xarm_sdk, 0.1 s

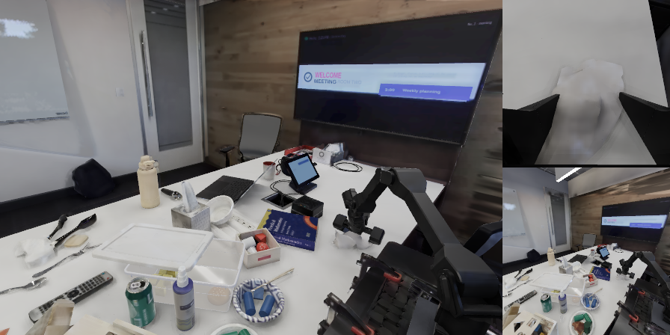R 315 -451 23, -1 -56 -83, -100 -1 2, 86. Camera 79 524 642, 62 -71 -34, -74 -67 3
arm.set_servo_cartesian([315.3, -450.7, 22.5, 178.6, -34.0, -88.4])
arm.set_gripper_position(848)

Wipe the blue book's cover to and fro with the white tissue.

arm.set_servo_cartesian([314.4, -450.3, 22.3, 178.6, -34.0, -88.0])
arm.set_gripper_position(394)
